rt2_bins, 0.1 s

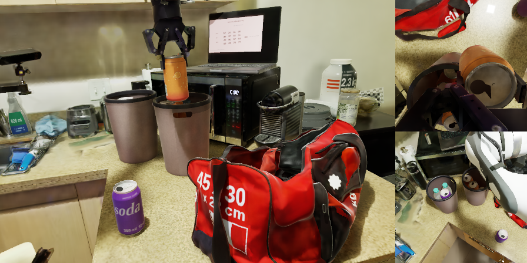R 546 94 373, 1 -8 -100, -95 30 -3, 58. Camera 95 -487 438, 63 70 -33, 73 -68 -5

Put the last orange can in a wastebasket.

0 140 137 127 128 129 122 143
